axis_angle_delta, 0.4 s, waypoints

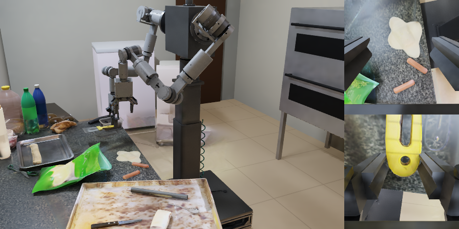R 445 -267 106, 5 7 -100, 12 -99 -6, 37. L 454 52 302, -6 -31 -95, -98 18 0, 66. Base. Camera 859 1678 890, -37 -87 -34, -92 39 0

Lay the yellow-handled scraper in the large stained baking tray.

right position: 1.4 20.3 11.0; rotation: 0.18 -0.22 0.96 51.9; gripper: 0.0
left position: 0.0 0.0 0.0; gripper: 6.7
base: 0.0 0.0 0.0
